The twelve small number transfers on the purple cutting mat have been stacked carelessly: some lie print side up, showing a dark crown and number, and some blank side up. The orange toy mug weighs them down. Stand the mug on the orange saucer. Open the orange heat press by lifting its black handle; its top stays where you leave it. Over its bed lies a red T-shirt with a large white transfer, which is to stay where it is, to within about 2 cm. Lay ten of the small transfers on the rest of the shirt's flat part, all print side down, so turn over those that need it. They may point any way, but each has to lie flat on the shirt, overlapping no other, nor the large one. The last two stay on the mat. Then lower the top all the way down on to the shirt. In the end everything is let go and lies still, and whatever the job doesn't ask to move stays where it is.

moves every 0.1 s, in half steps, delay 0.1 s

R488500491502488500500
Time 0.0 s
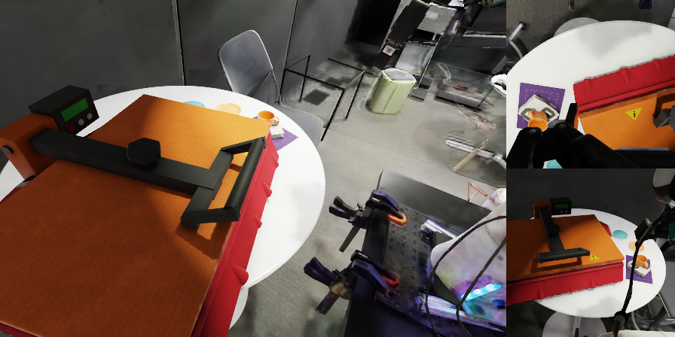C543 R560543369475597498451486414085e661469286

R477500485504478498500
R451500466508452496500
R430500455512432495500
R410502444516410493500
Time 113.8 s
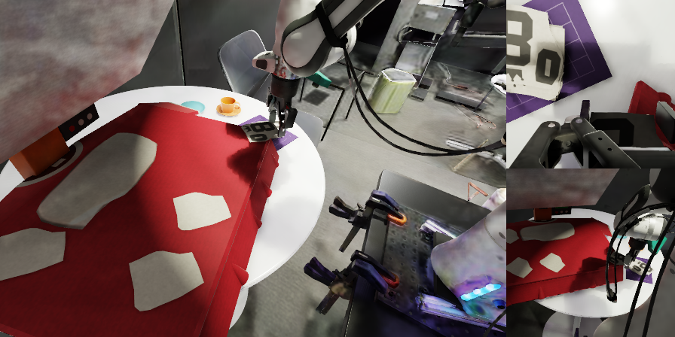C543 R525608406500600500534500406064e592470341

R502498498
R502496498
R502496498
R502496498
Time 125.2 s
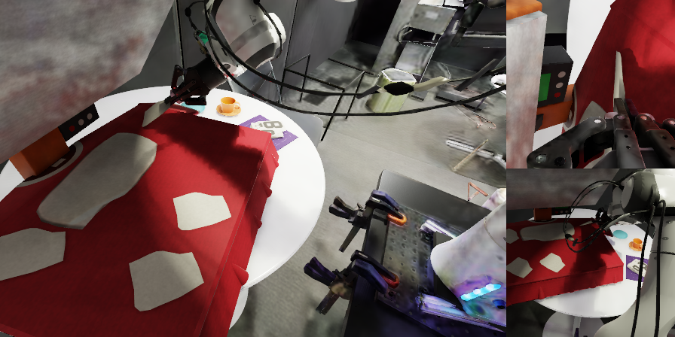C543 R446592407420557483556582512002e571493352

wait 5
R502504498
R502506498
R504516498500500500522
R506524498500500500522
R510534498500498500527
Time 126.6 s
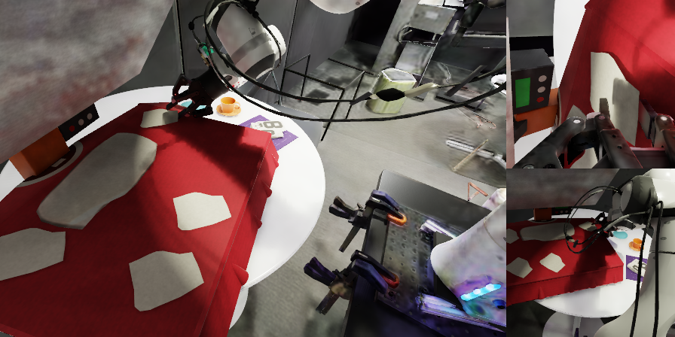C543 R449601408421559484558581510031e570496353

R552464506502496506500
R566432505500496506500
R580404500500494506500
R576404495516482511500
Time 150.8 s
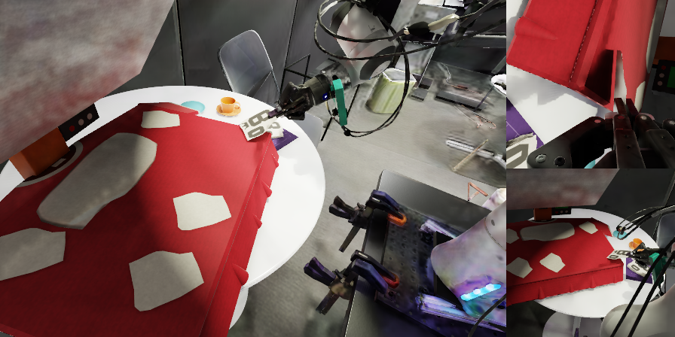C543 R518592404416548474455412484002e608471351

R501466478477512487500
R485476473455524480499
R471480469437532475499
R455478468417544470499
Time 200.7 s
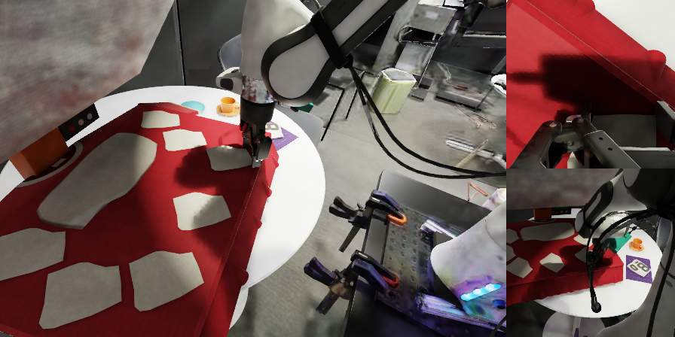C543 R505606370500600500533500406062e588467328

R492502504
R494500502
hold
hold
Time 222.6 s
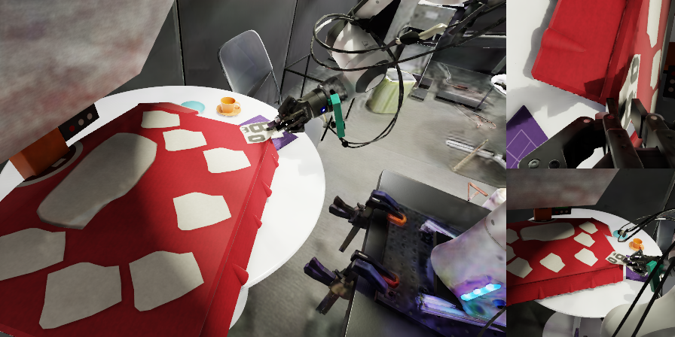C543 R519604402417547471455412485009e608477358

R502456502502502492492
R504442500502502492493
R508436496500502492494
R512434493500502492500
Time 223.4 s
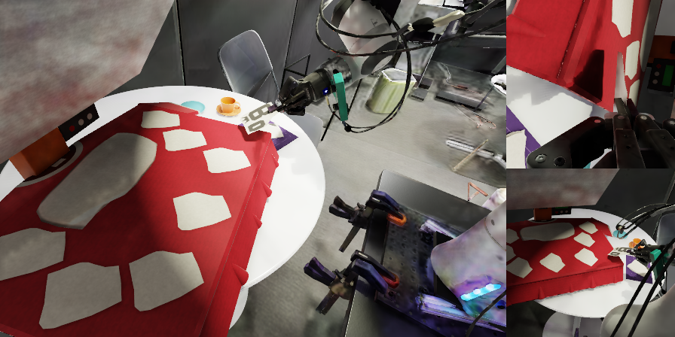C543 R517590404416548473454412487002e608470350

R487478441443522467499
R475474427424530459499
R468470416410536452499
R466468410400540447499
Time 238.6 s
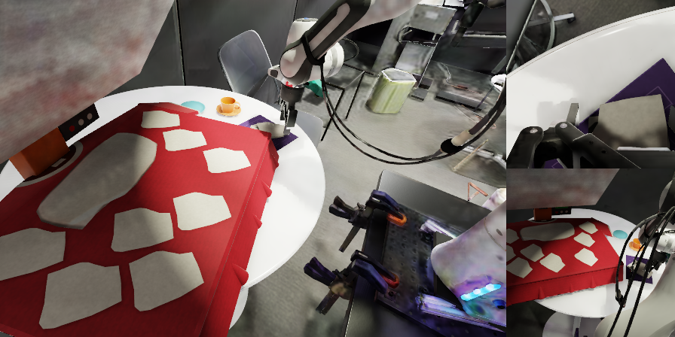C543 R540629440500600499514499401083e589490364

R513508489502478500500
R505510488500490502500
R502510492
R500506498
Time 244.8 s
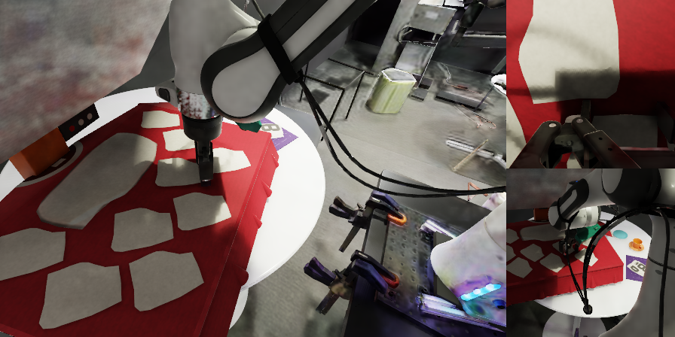C543 R478606352499600500521500402063e575475329

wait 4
R504498498
R504498498
hold
hold
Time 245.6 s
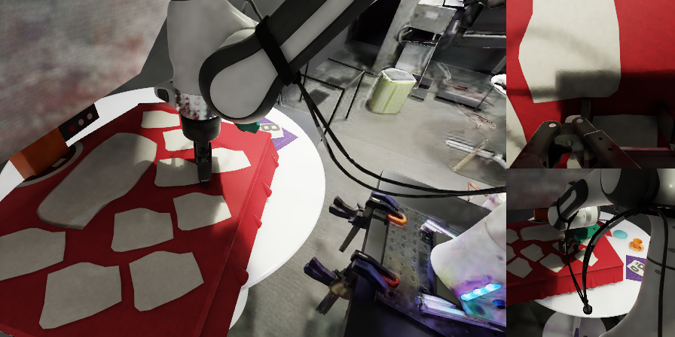C543 R478606352500600500520500402063e575475329

hold
hold
R500498500500500500516
R500498500500500500516
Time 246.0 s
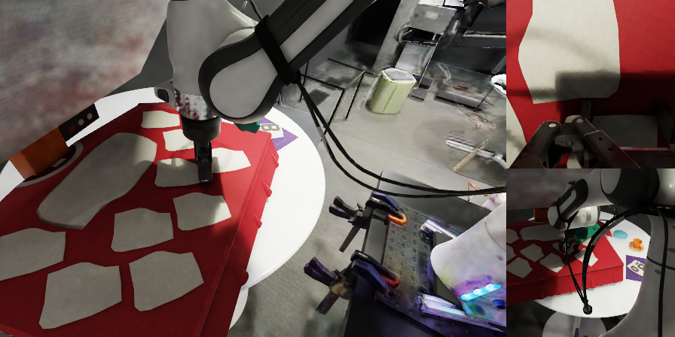C543 R478606352500600500520500402066e575475329

R500496500500500500516
R500496500500500500508
R504476502
R508456504
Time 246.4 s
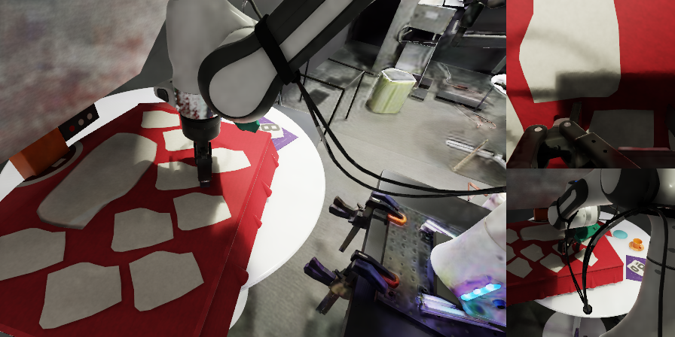C543 R478606352500600500520500402079e575475329

R517446523500512500495
R526442543498524502495
R542460588494550504484
R554478625490572508489
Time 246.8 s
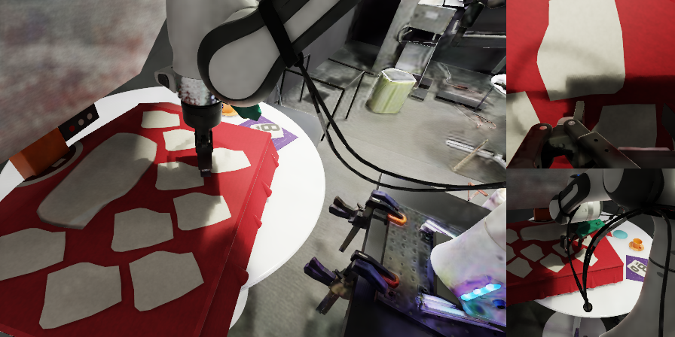C543 R480599358500600501510501401072e578473329

R565496651488588507478
R569504663488594509487
R565506663488598509476
R555506663487600511485
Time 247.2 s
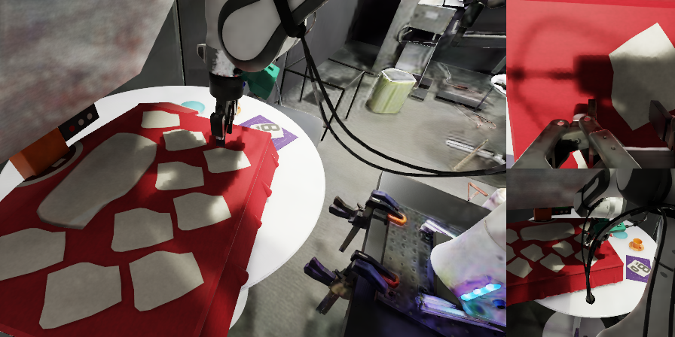C543 R491598383497600497465496406049e582472334

R545508662489600514476
R541512666489600514483
R538518670489600512478
R538520674489602512487
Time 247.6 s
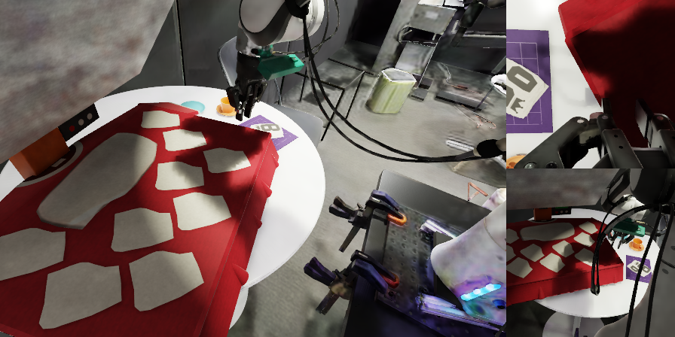C543 R502596412490599495420489441020e584475342

R529538651489594512480
R522552629490584510489
R508592588492556508492
R497626562496532506500
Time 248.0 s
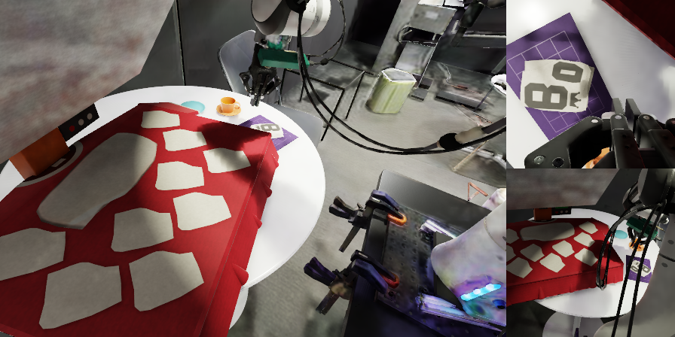C543 R509603429486599496404485476005e582481349

R488636538500516506500
R487632525500510506500
R487602517500506506500
R485574515502504506496
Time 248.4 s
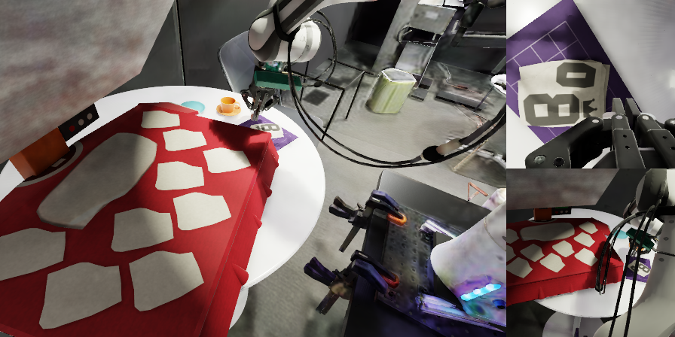C543 R509620431486599496403486480004e578489355

R485548515502502506514
R487532513502502508500
R489524514502502508500
R491522512502502508493
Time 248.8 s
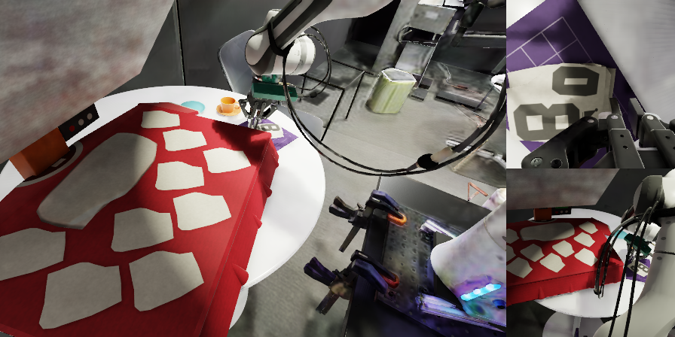C543 R508624432486599496403486480018e576493357

R494518510502502506486
R494516510502502506488
R494516510502502506500
R494514510502502506500
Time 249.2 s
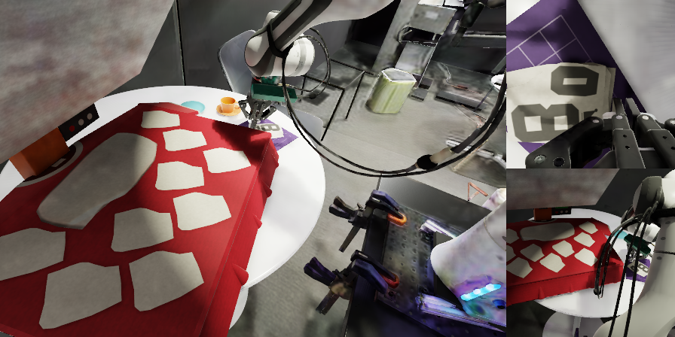C543 R508625432486599496403486480004e576493357

R494514508500502506500
R496514506
R498510506
R500504506
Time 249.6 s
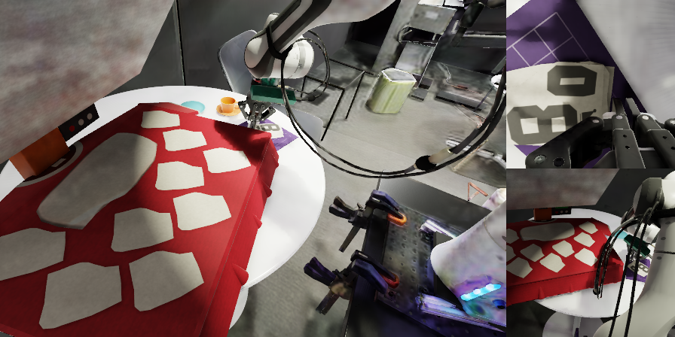C543 R507626433484599496403484482004e576494358

hold
hold
R498496498
R500498496
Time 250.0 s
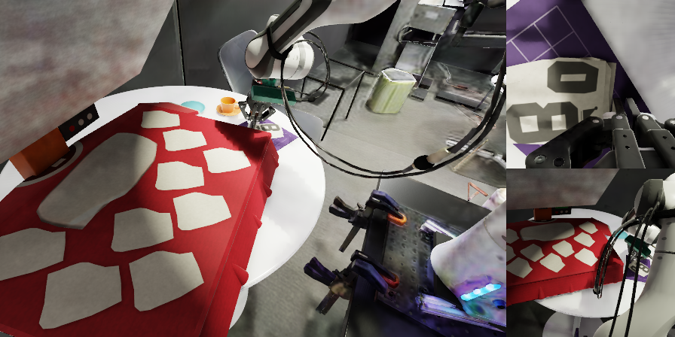C543 R507626434483599496403483481004e576495358

R502500496
R502500496
R504500496
R504500496
R504500496
R504500496
R506504496
R508508496
R506510496
R506510498
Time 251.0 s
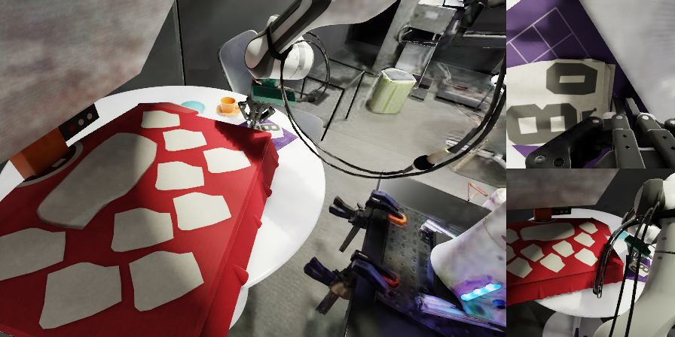C543 R507627433483599496403483481004e576495359

R504508500
R504506502
R502504502
R502502502
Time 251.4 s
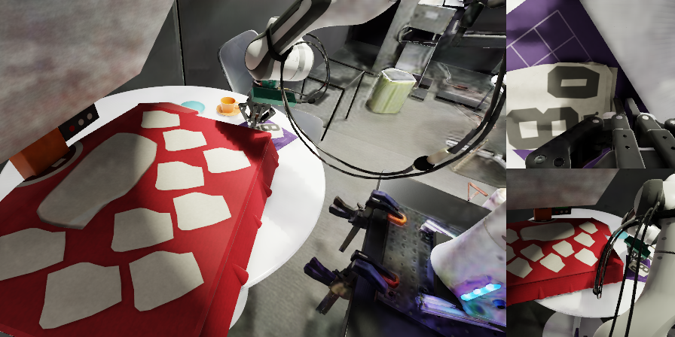C543 R507628433484599496403483481004e576495359

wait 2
R502502502502500500540
R500502502502500500540
R500500500502500500540
R500500500500500500540
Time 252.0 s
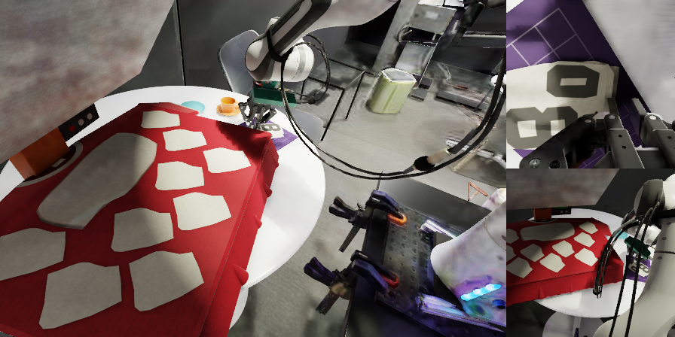C543 R508628433483599496403483481024e576495359

R500500498500500500540
R500500498500500500534
R500500498500500500525
R500498500500500500516
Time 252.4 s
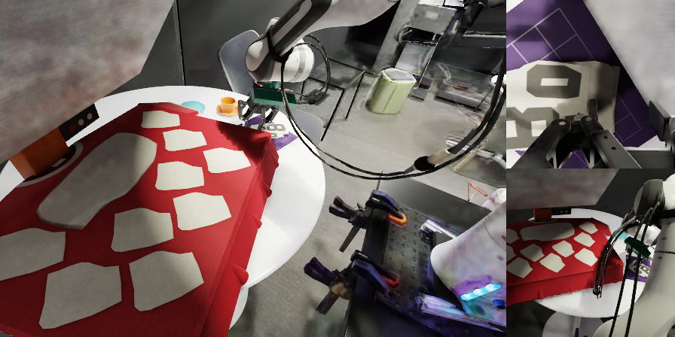C543 R508628433483599496403483481059e576495359

R498498500500500500507
hold
hold
R502488500500496500500
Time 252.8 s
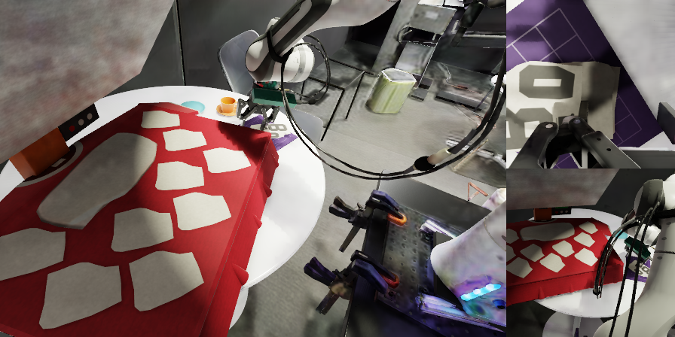C543 R508628433483599496403483481066e576495359

R506478502500494500500
R522476505502472498500
R540478508504454496500
R566484511506426492506
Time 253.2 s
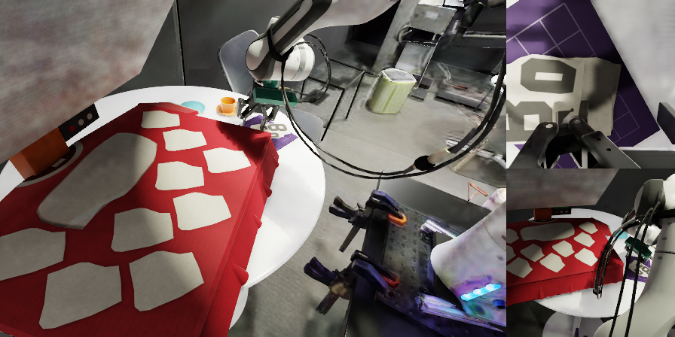C543 R509627434483599497406483471066e577495359

R588490508506408490506
R600492507507394488509
R604490507507388488500
R604490505509386488507
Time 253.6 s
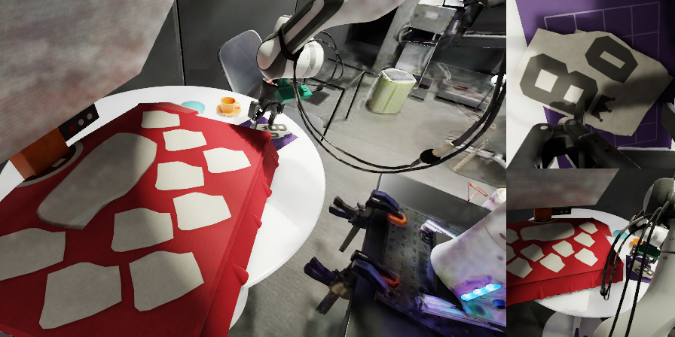C543 R523628438490599496437491423076e583493362

R602488505509384488500
R598488502509386488506
R596488504509388488500
R578488504508406490505
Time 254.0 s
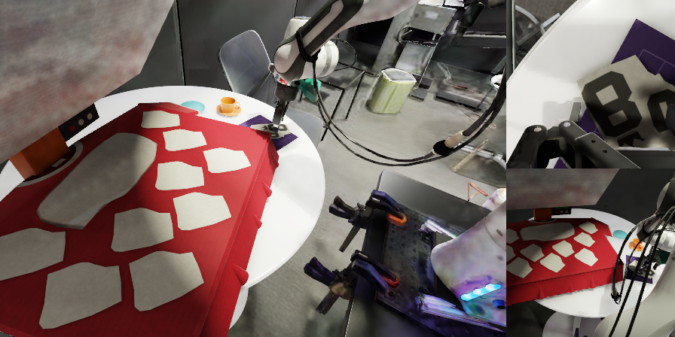C543 R537628441497600497489497401083e589491364

R562490503508422492500
R538500500506450496500
R522510497504470498500
R512514497502484498500
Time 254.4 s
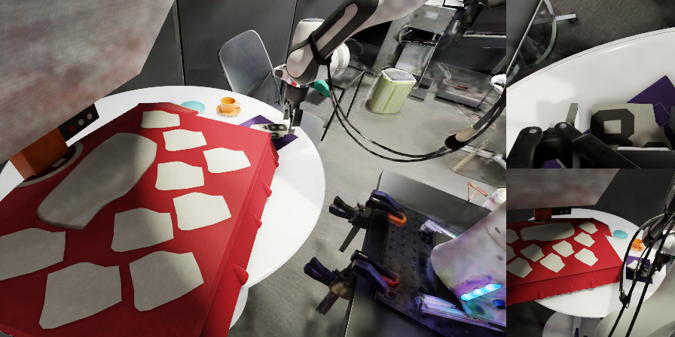C543 R542629441499600499514499401084e592490365

R506514498502492498500
R504510502
R502508506
R502504508
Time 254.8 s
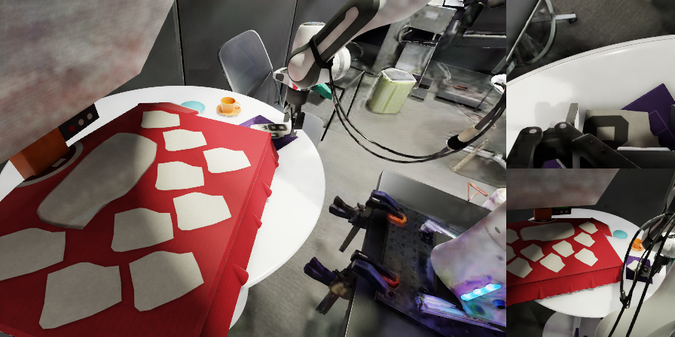C543 R543631440500600499517499401084e592490365

R502502508
R502502508
R502502508
R502502506
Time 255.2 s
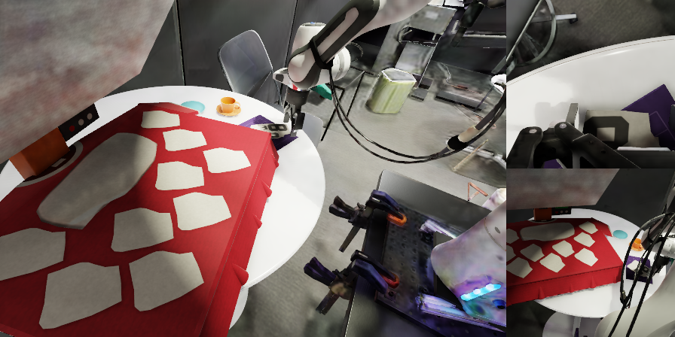C543 R543631440500600500518499402084e593490365

R502502506
R502502504
hold
hold
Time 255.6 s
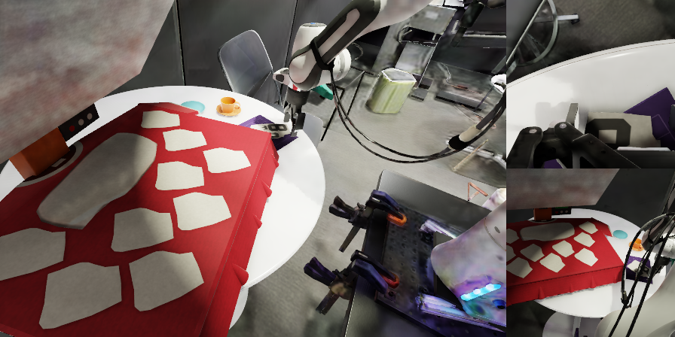C543 R543631441500600500518500402084e593490366

hold
hold
hold
hold
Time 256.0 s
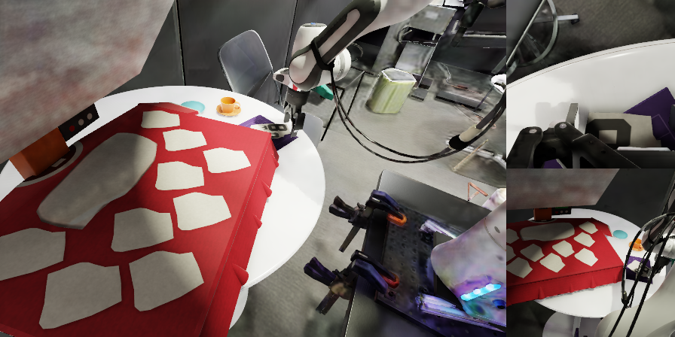C543 R543631441500600500517500402084e593490366

hold
R498500502500500500469
R498500502500500500469
R498500502500500500471
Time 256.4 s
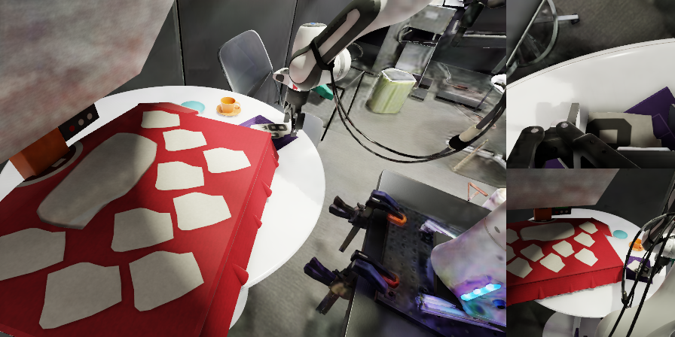C543 R543631441500600500517500402068e593490366

R498500500500500500481
R500500500500500500490
R500500498500500500491
R500500498500500500491
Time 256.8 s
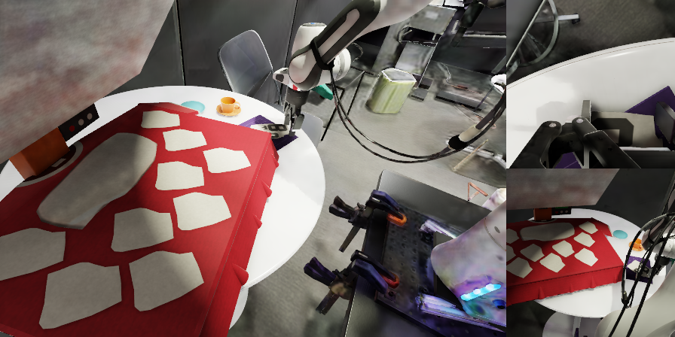C543 R543631441500600500517500402062e593490366

R500498498500500500491
R500494498
R500486498
R500478498
R500460498
R502442498
R504402494
R508366490
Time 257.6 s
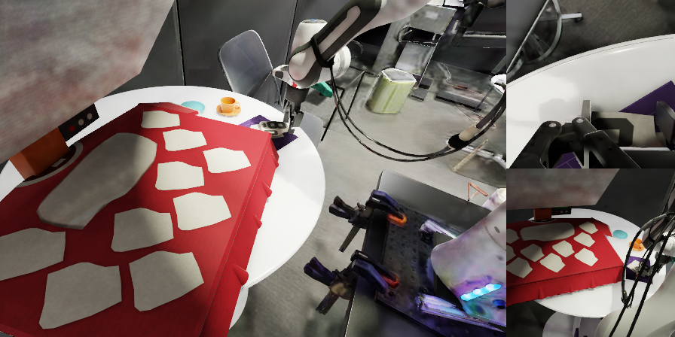C543 R542627443499600502518502402062e594488364

R509344480
R509336472
R497370442494496500490
R488408415494492500490
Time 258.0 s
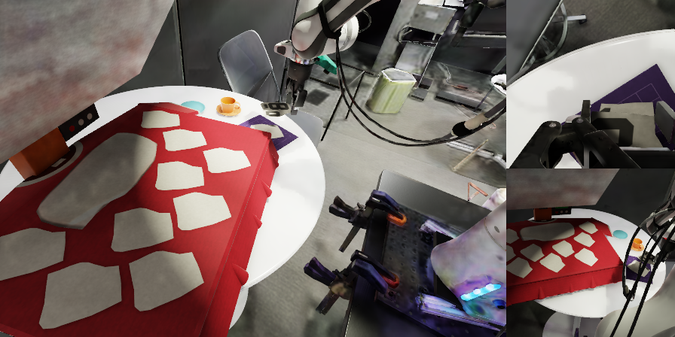C543 R540604443500600503518503402062e596479356

R470456371494486500490
R457486340494482498490
R448498327494480498490
R446498329498480500490
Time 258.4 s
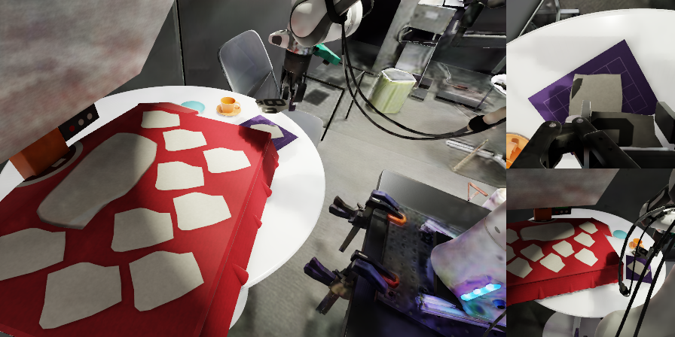C543 R532602426501600500526500403062e597473349

R460502360500484502490
R479506391502488502490
R499512432502494500490
R510518460
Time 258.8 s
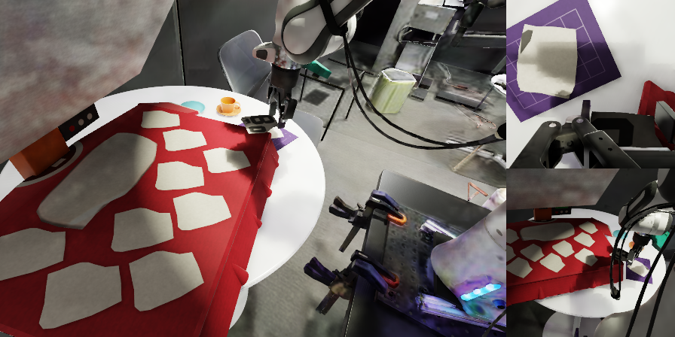C543 R524605408500600499534499406062e595470343

R513516481
R512512491
R510510494
R508508496
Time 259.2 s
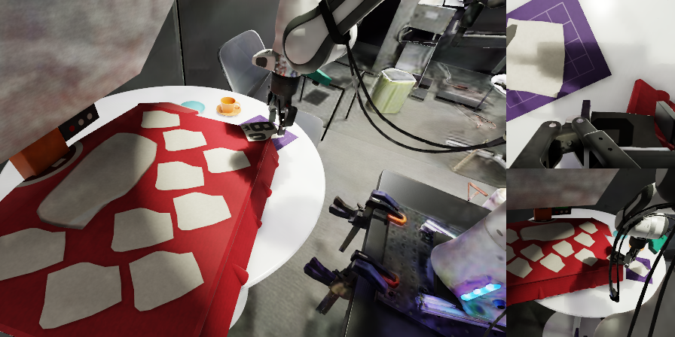C543 R525607406500600499534499406062e594470343

R508506498
R508504498
R508502498
R508500498
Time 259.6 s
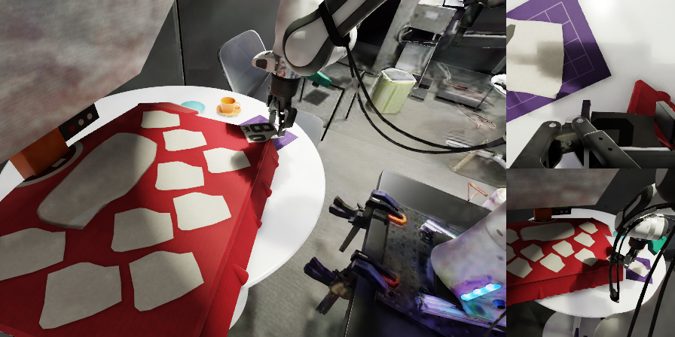C543 R525608406500600500534500406062e594471343

R508500498
R506498496
R504496496
R504496496
